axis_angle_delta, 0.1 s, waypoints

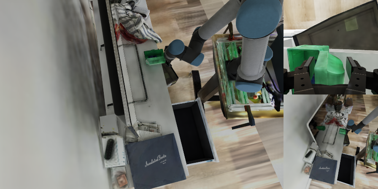R 442 -115 591, 4 -30 -95, -12 94 -31, 45. Camera 621 479 1615, -1 -32 -95, -100 1 1

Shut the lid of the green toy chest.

position: 0.0 0.0 0.1; rotation: 0.27 -0.95 -0.15 0.1; gripper: 1.8
